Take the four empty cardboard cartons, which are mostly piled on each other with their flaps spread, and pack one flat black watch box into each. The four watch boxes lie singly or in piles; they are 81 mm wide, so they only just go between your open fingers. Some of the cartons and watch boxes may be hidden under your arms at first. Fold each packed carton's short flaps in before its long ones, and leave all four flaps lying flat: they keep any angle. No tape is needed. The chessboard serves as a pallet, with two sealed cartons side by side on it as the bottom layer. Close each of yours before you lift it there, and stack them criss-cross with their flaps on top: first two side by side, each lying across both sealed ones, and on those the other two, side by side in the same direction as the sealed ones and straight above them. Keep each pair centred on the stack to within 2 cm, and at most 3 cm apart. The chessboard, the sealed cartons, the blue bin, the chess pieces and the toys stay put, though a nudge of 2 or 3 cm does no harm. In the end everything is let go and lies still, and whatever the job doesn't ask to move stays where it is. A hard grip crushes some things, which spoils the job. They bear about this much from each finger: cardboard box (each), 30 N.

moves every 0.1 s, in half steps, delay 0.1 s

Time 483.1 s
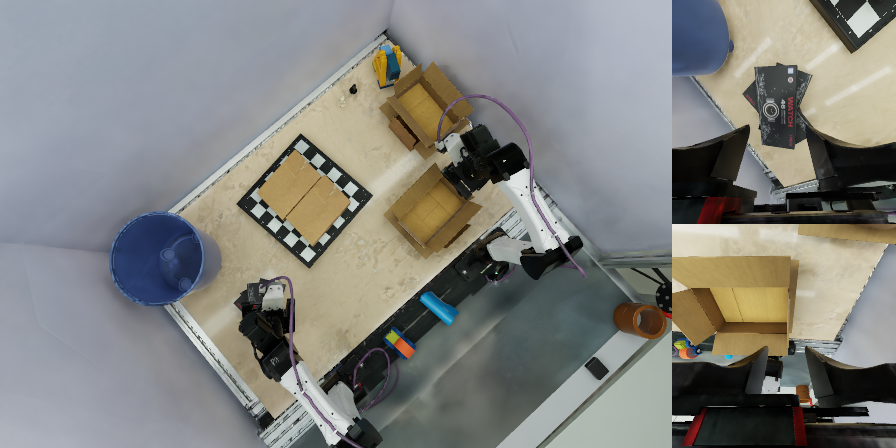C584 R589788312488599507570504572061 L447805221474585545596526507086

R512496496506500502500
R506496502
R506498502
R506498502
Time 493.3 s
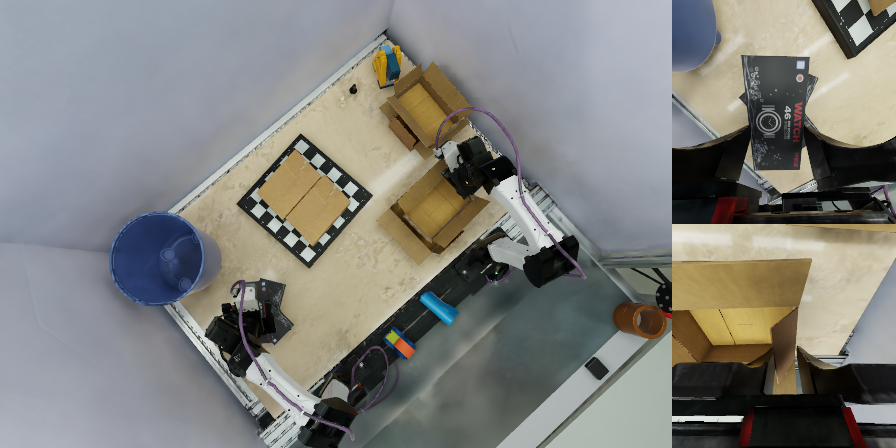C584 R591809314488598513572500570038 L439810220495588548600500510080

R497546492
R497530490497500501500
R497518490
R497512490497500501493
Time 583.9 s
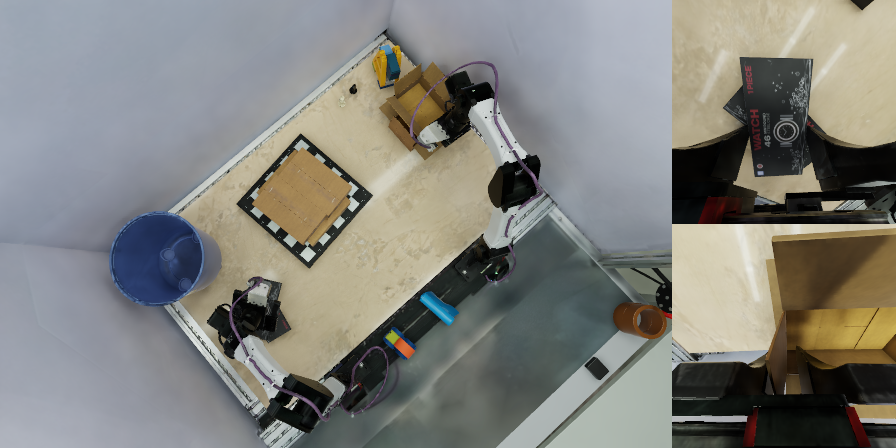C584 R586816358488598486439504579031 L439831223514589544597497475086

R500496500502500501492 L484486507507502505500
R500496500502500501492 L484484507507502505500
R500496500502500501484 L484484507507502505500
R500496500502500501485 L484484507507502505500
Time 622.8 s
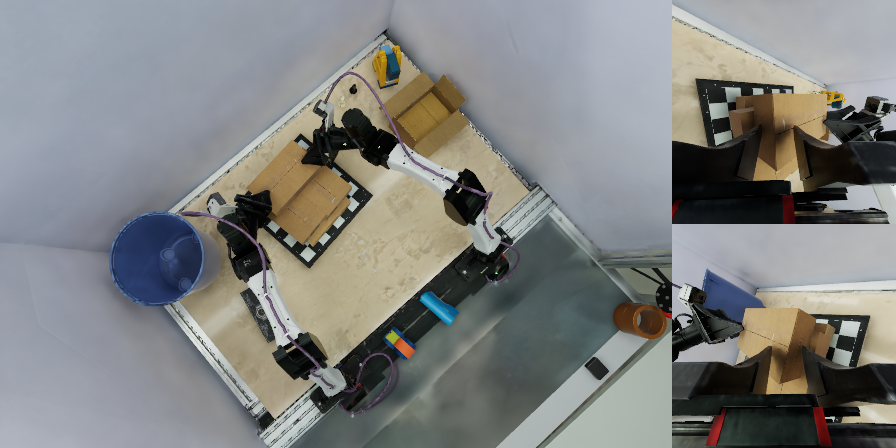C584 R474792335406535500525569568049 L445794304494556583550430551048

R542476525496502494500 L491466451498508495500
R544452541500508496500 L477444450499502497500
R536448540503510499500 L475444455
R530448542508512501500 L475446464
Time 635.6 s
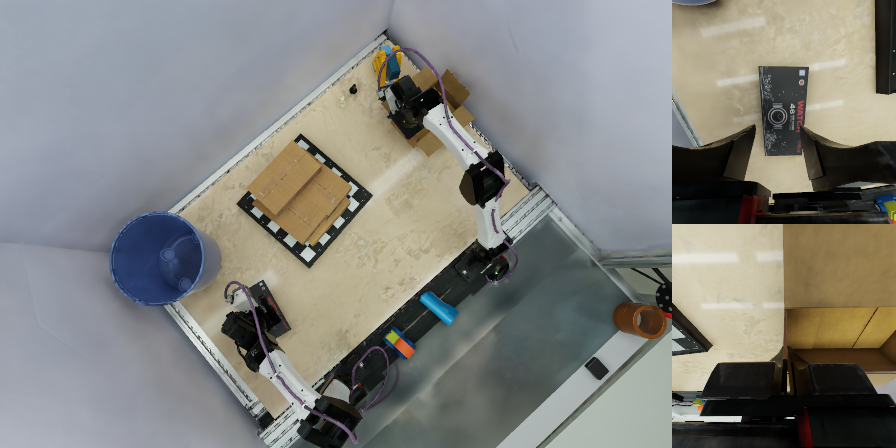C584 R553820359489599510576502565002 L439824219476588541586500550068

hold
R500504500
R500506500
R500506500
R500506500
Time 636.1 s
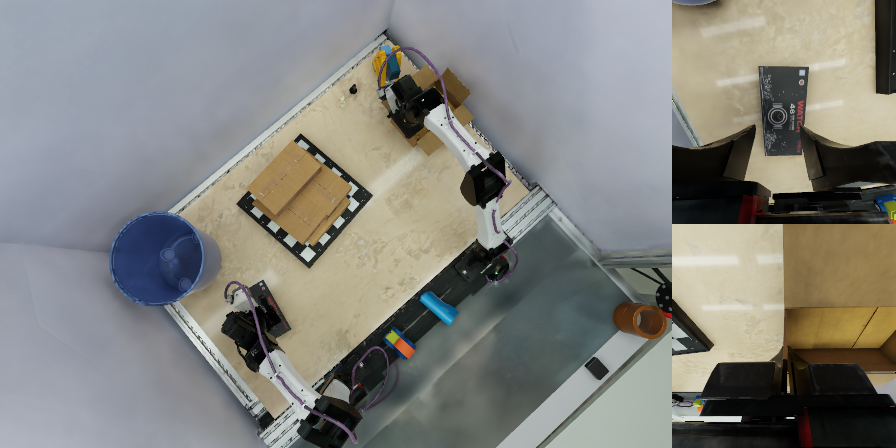C584 R553819359488599511576502565002 L439824219476588541586500550068

R501506498
R501506498
R503506499
R503504499 L495496496491494516518
R501504498 L492492493484486530518
R503504499 L500488496479488537513
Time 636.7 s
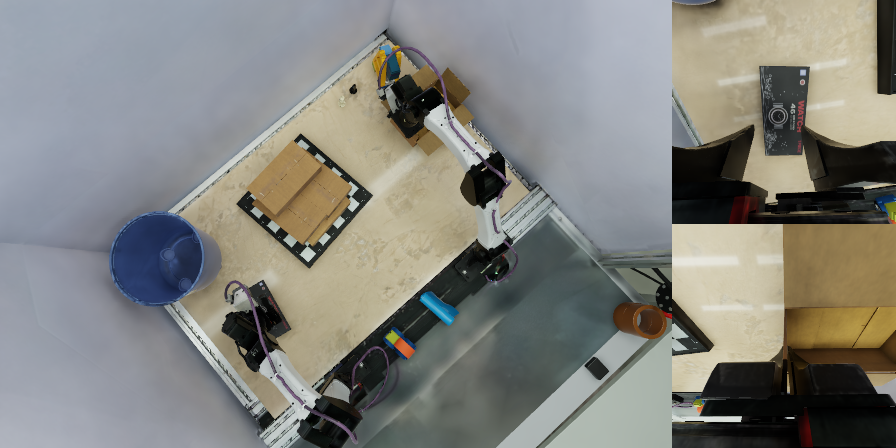C584 R552819359488599511576502565002 L439823219474588539586503551079

R501504498 L507490494479488537500
R501504498 L517498500482496529500
R501504498 L527504507485502522500
R501504498 L521506502490502515500
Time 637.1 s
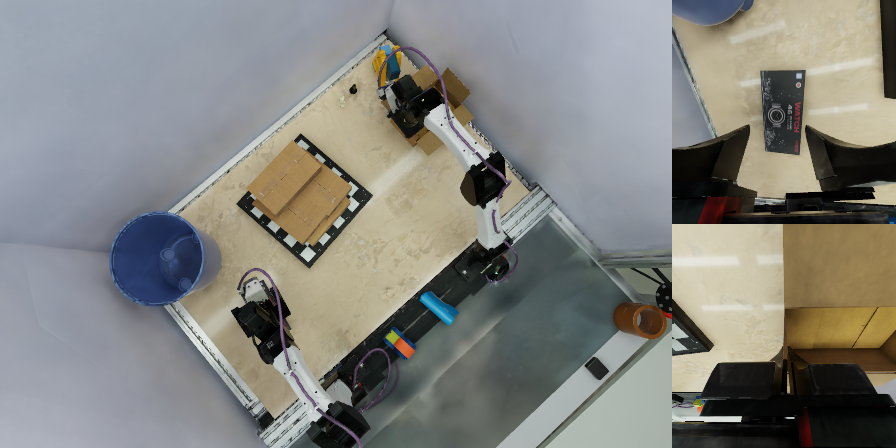C584 R552819359488599511576502565002 L442820222461586533585520549086

R501504498 L509508495494498510500
R501504498 L497510486495494507500
R501504498 L493512484496494505500
R501504498 L494512487497494503500
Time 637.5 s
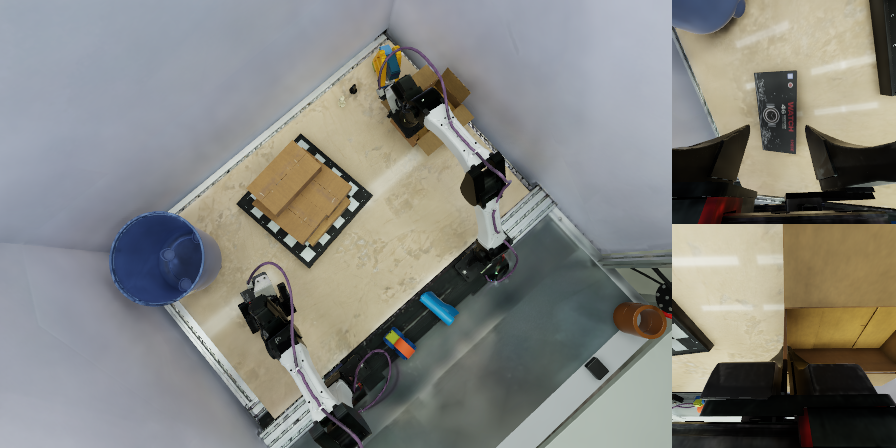C584 R552819359488599511576502565002 L445819223458585532585525546086

R503504499 L496512488497496503500
R501504498 L497512490
R501504498 L497508492
R501504498 L496502499
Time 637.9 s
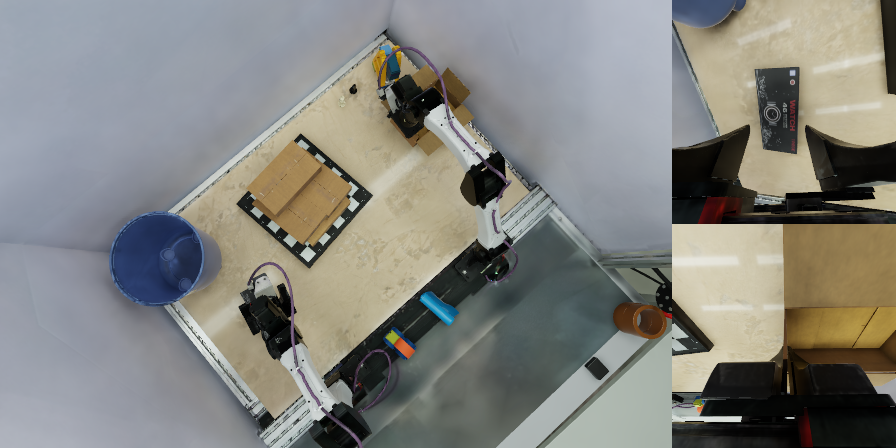C584 R552819359488599511576502565002 L445821222457585530585526547086

R501504498
R501504498
R501504498
R503504499
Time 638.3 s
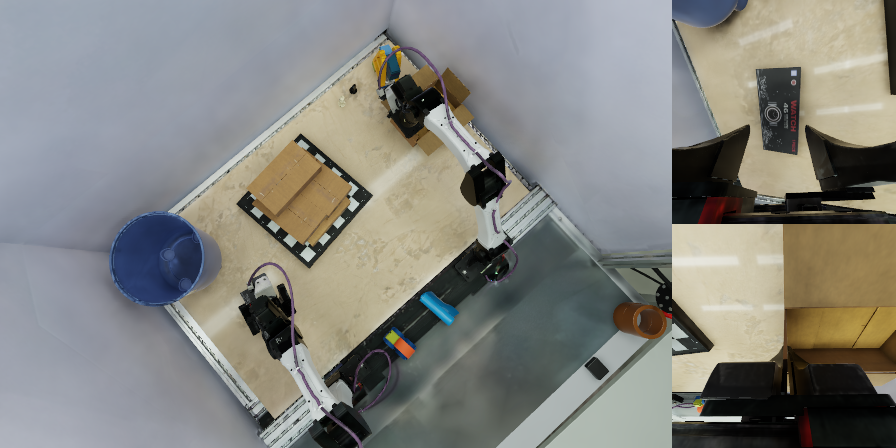C584 R553819359488599511576502565002 L444821222456585530584527547086

R501504498
R501504498
hold
R501504498
R503504499
hold
hold
R501504498
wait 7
L495514507504498501500
L490530513507498505500
L491546512507498503500
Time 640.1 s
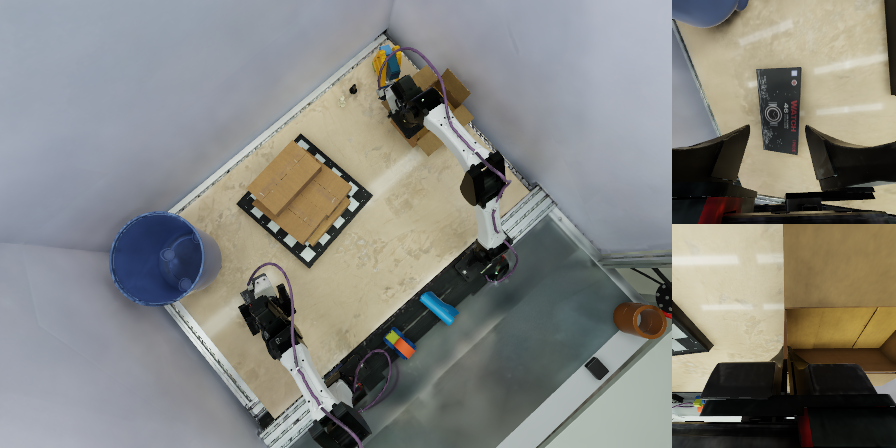C584 R553819359488599510576502565002 L444821222456585530584527547086

L499562502502500501500
L503554497
L504538500500502500500
L500524500
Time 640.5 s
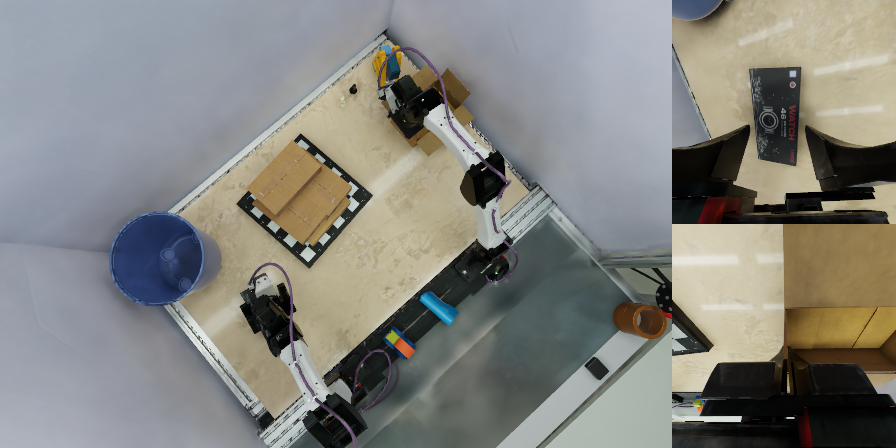C584 R553819359488599510576502565002 L444828222456585530584527548086

L498520499501504498500
L494520493
L492520488497506497500
L491518486497506497500
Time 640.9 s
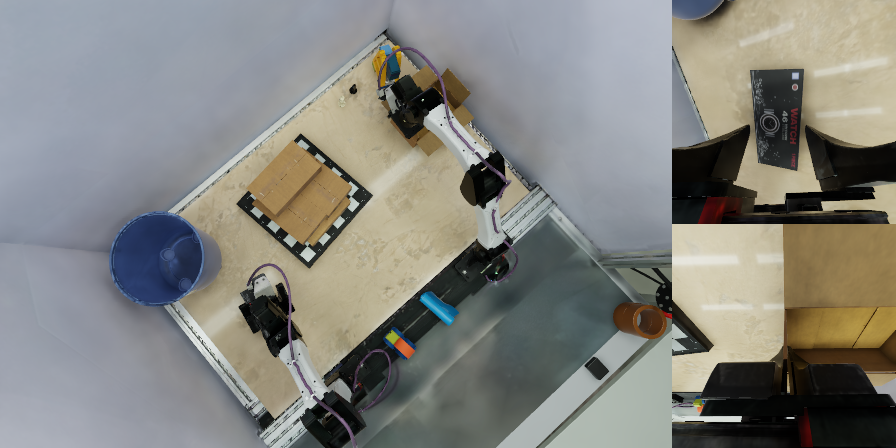C584 R553819359488599510576502565002 L442829222455584531583526549086

L489514489498508499500
L493514491499508497500
L495516491498508495500
L500520494503508486500
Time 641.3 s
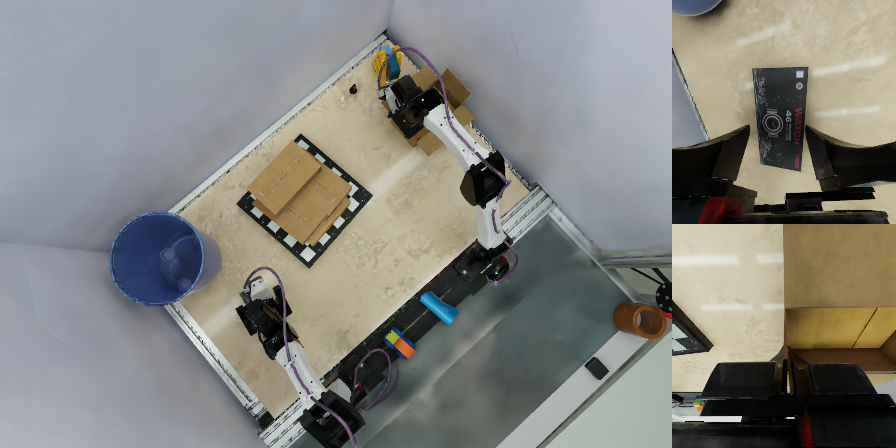C584 R553819359488599510576502565002 L440830221457585532584524548086

L504522495506508479500
L503520497510506476500
L502518501512508477500
L504514501512508477500
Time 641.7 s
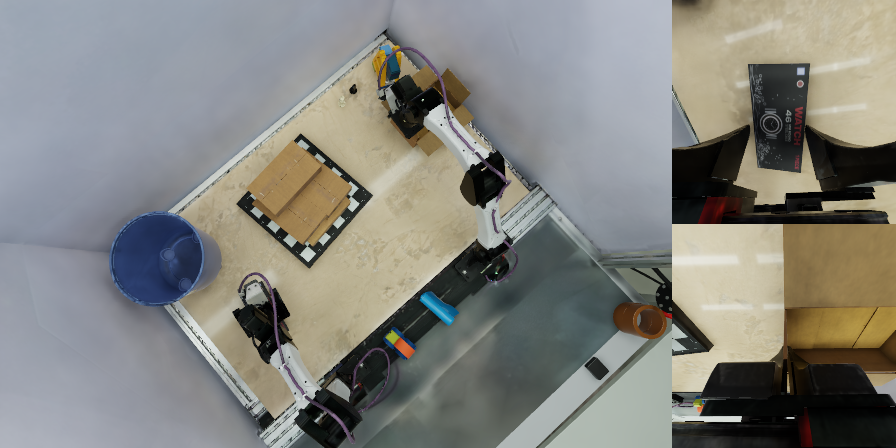C584 R553819359488599510576502565002 L440832219465587535586515549086

L504514501512508477500
L500514500511506478500
L496514499510504480500
L495510496504504489500
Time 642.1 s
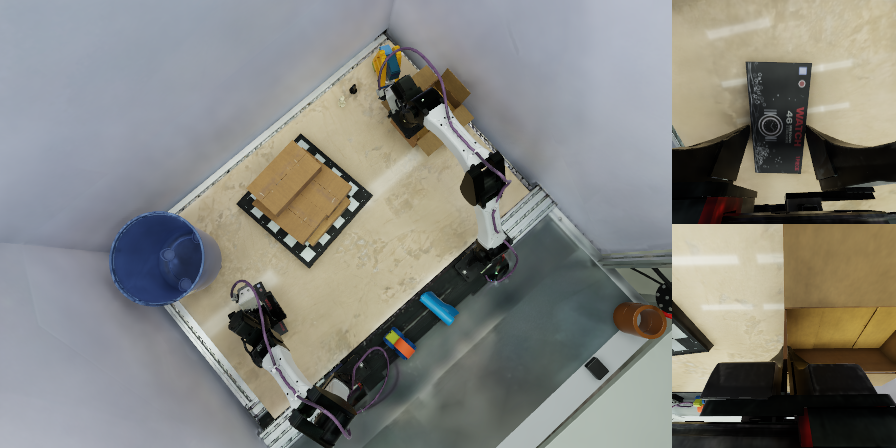C584 R553819359488599510576502565002 L439834219473588540586503551086

L493506495499502497500
L499504497497504501492
L499504497497504501492
L499504497497504501484
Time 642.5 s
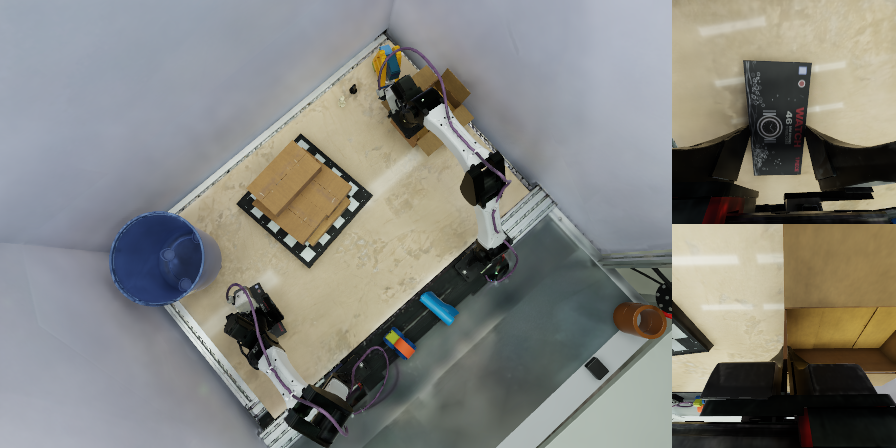C584 R553819359488599510576502565002 L438835218476588542586499552082

L501504498497504501487
L501504498497504501492
L501504498497504501492
L504502495496504499492
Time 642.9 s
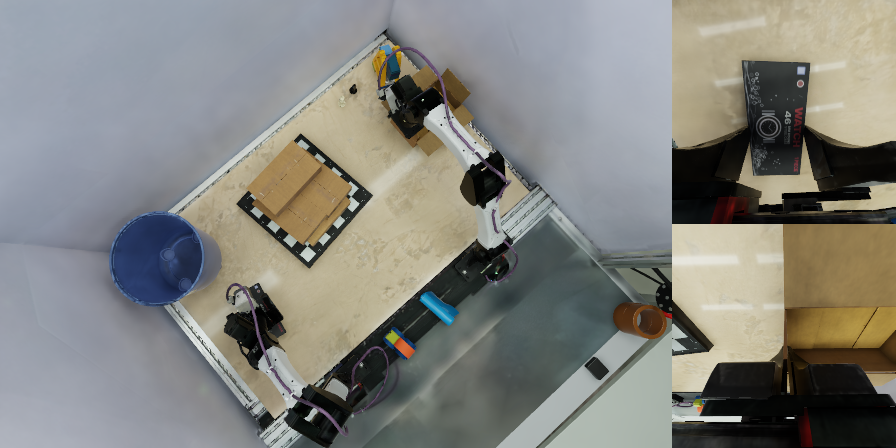C584 R553819359488599510576502565002 L438835218476588542586499552080

L507502492493502495490
L515484489492502493490
L523468486491500490490
L518444499495500496490
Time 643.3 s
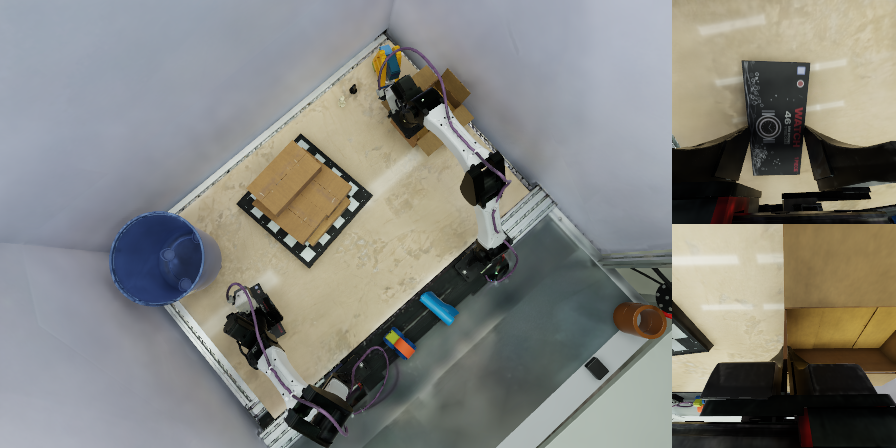C584 R553819359488599510576502565002 L438834217477589540586499551080

L507420514502502505490
L501428520507502509490
L501448518508500507490
L510474513
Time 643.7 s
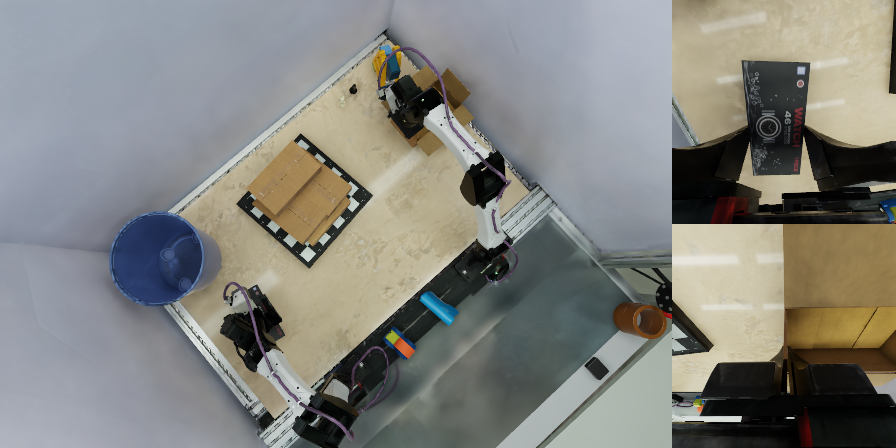C584 R553819359488599510576502565002 L438826217476589539586501551080

L514488508
L511488511
L508486512
L506486511
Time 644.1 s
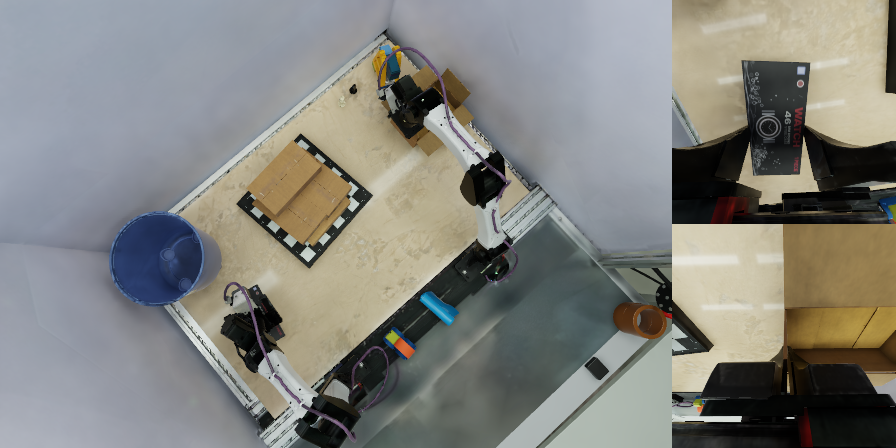C584 R553819359488599510576502565002 L438826217476589539586501551080

L501486507
L498488506
L499494504
L499498504
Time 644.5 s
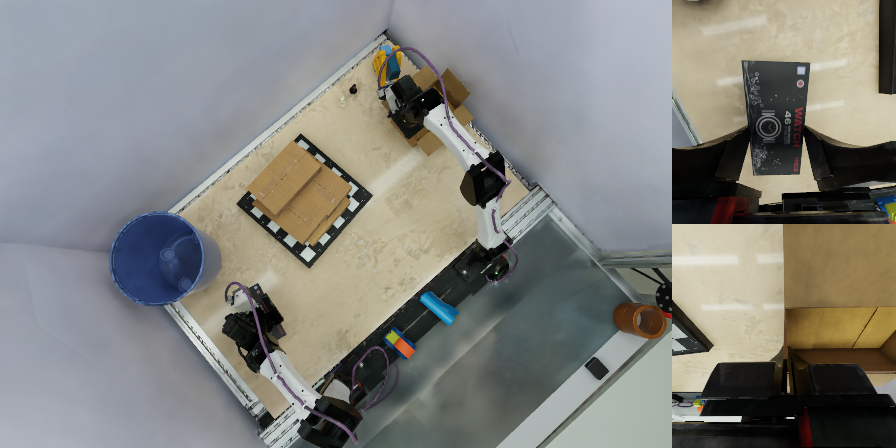C584 R553819359488599510576502565002 L439824218476588540586501551080

hold
hold
R493490463506506502499
R488482426509510504499
R491468376509512504499
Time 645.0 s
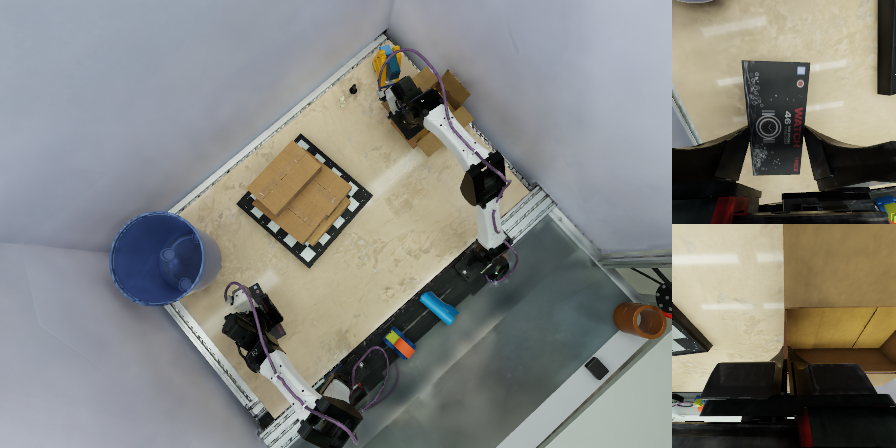C584 R554822356490599508577503564002 L439824218475588540586501551080

R480434356516510509499
R478420349520508510499
R489430345514508508499
R494450343509496506499
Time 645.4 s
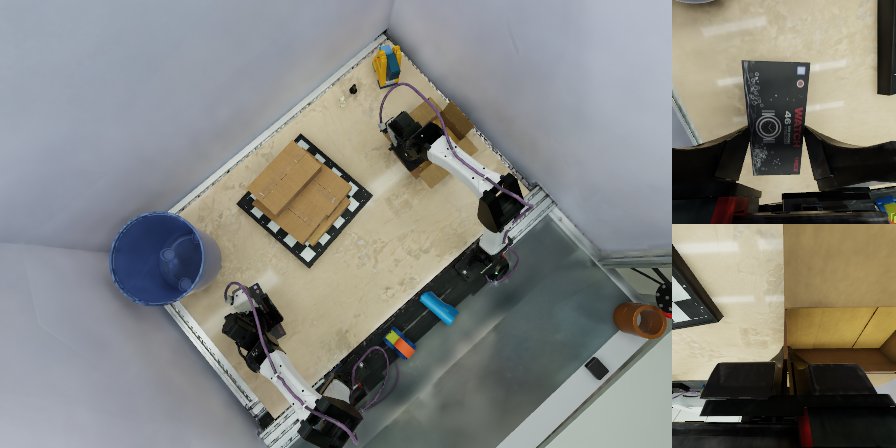C584 R554817330491599508577502564002 L439824218475588540586501551080

R497466341504482506499
R493476344504446506499
R489480349504414510499
R488488353504398510499
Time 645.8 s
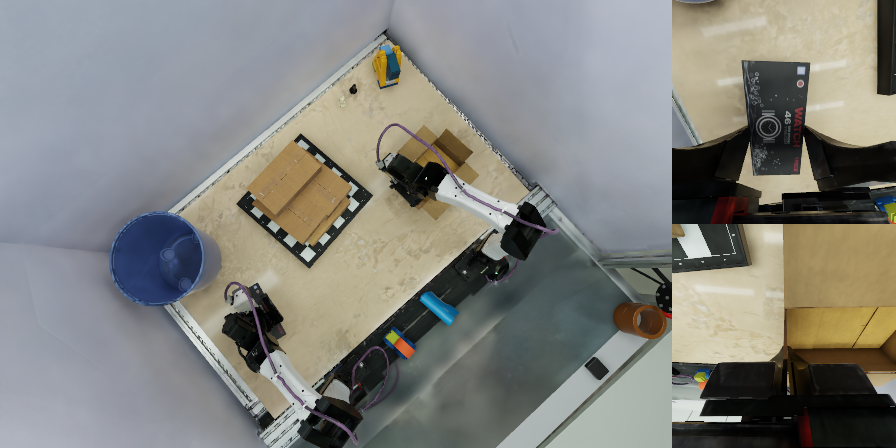C584 R554813303489599507565502576002 L439824218475588540586501551080

R485496354504392512499
R485506354504390512499
R483512353502390512499
R481518353500390511499
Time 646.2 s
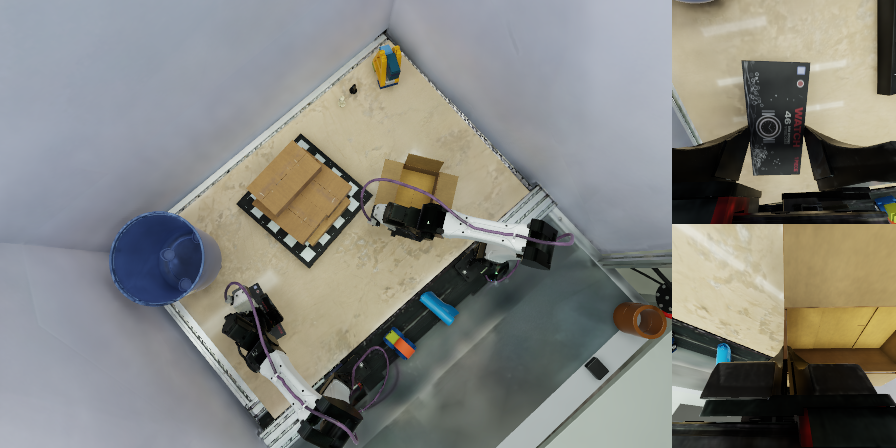C584 R554813278486599500516503599002 L439824218475588540586501551080

R480520352499390513499
R478526349499392514499
R477530347497394514499
R478546373497414512499
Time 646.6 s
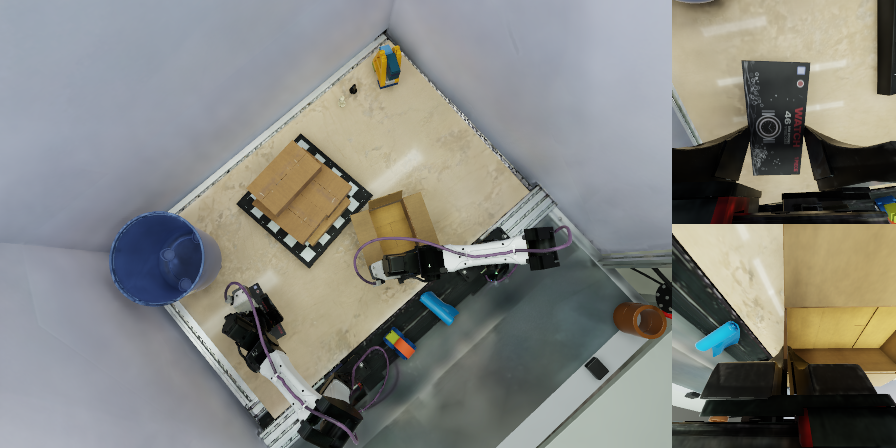C584 R553817254487599492460502592002 L439824218475588540586501551080

R481562398498434510499
R485560445497464507499
R488552476498486506499
R486536492498496506499
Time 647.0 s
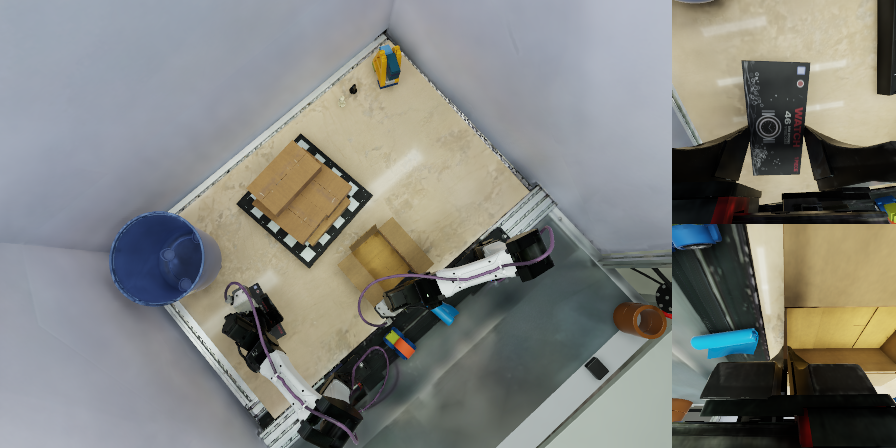C584 R554826239490599488433503574002 L439824218475588540586501551080

R487530495498498506499
R491522496
R494516498499498504499
R494508498 L501504492496494499490
